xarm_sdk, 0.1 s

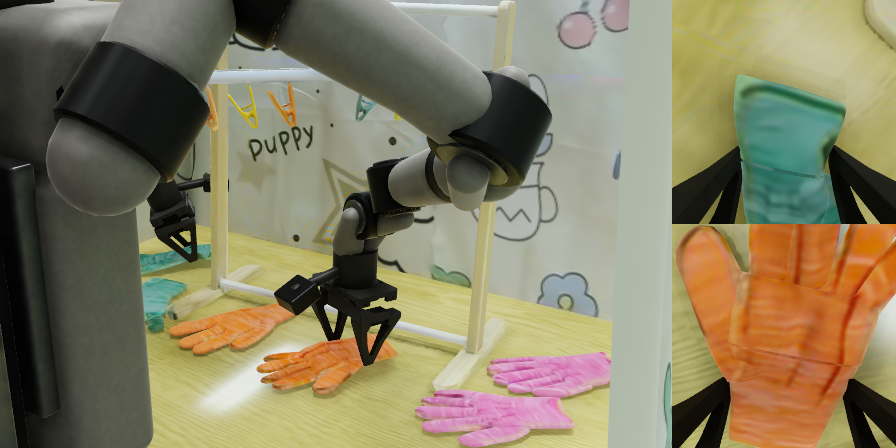R 377 -76 25, -5 1 -100, 34 94 -1, 71. L 528 346 24, 25 -27 -93, -72 -70 1, 53. Camera -452 -602 532, 79 52 -33, 55 -83 0
right.set_servo_cartesian([377.4, -76.1, 25.3, -179.4, -3.1, 160.0])
right.set_gripper_position(667)
left.set_servo_cartesian([527.5, 345.8, 24.3, 179.5, -21.6, -45.8])
left.set_gripper_position(503)

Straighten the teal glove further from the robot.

right.set_servo_cartesian([364.9, -60.3, 28.6, -179.6, -3.0, 166.0])
right.set_gripper_position(632)
left.set_servo_cartesian([529.7, 344.4, 28.4, 180.4, -21.4, -60.5])
left.set_gripper_position(466)
